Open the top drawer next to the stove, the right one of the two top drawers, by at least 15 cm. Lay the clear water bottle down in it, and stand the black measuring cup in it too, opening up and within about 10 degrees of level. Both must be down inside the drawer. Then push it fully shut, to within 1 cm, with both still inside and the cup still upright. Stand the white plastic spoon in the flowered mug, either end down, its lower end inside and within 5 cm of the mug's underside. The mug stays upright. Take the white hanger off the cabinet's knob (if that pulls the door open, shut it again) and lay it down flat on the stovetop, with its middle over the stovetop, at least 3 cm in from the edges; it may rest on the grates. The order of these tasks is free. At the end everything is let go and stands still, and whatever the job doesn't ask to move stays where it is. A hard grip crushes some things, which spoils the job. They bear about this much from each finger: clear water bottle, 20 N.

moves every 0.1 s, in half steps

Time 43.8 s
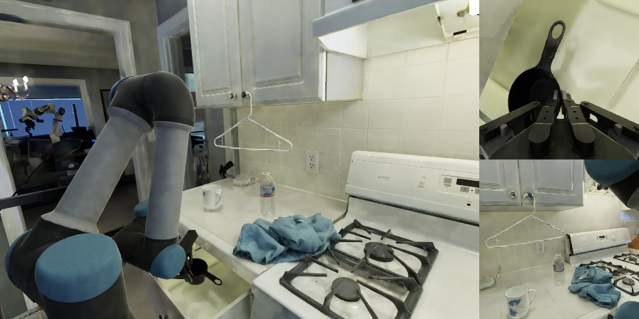C512 R452639422528595517470525408005

R526572532
R518546520
R511526511
R508512506
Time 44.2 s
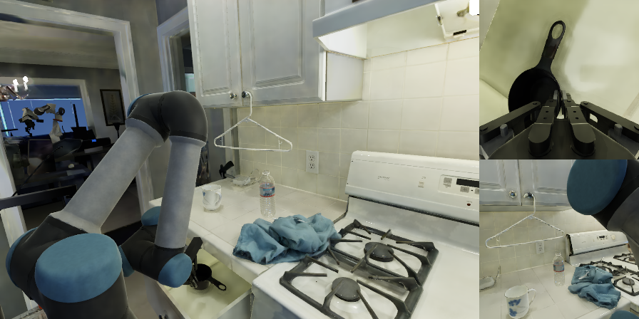C512 R454646425528595517470525408005

R505506504
R506502502
hold
hold
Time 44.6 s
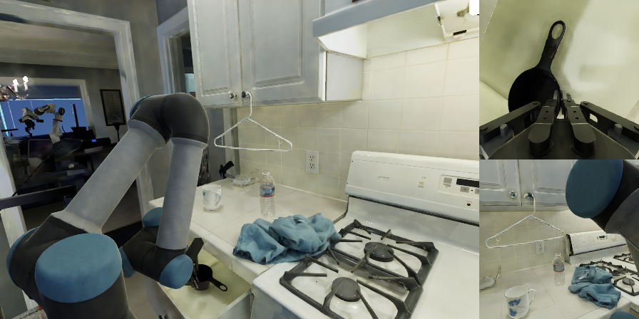C512 R455647425528594517470525408005

hold
hold
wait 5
R498498499500500500521
R498500499500500500521
